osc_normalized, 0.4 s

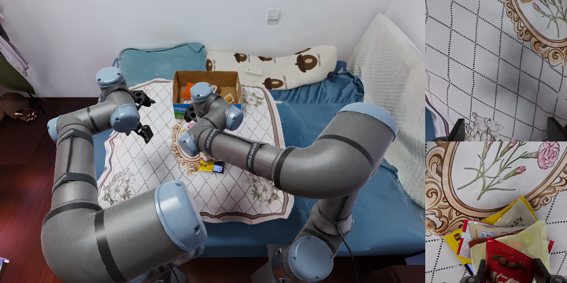R 482 24 112, 1 -10 -100, 77 -64 7, 53. L 441 312 212, 0 0 -100, -44 -90 0, 87. Camera -102 20 988, 56 0 -83, -2 -100 -1

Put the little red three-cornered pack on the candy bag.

[0.000, 0.000, -0.004, 0.000, 0.000, 0.000, -0.20, 0.000, 0.000, 0.000, 0.000, 0.000, 0.000, -1.00]
